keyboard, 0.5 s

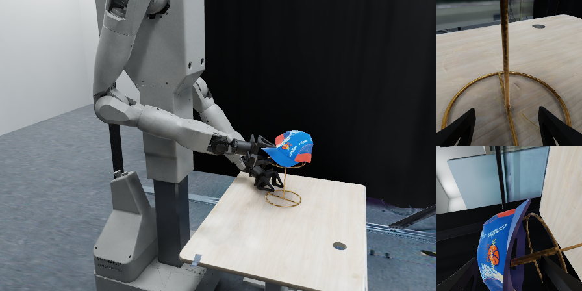R 211 540 1393, 98 20 5, -21 97 14, 59. L 261 746 1500, 61 23 -76, -77 -1 -63, 61. Base. Camera 785, 0 34 94, 100 0 0

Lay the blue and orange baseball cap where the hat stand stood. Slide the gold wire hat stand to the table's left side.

R> d1 f1 s2 i1 e2 j1 x6 L> d10 f3 s14 x7
